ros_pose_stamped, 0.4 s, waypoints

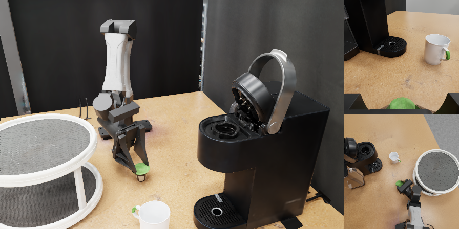R 299 -23 53, 86 38 -33, 40 -92 -2, 41. Camera 1026 -206 603, -83 32 -45, 35 93 1
pose: {position: {x: 0.2994, y: -0.0232, z: 0.0525}, orientation: {x: -0.799, y: -0.162, z: -0.565, w: 0.126}}
gripper: {position: 0.0414}

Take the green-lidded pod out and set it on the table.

pose: {position: {x: 0.3008, y: -0.0239, z: 0.0461}, orientation: {x: -0.796, y: -0.169, z: -0.568, w: 0.127}}
gripper: {position: 0.0312}
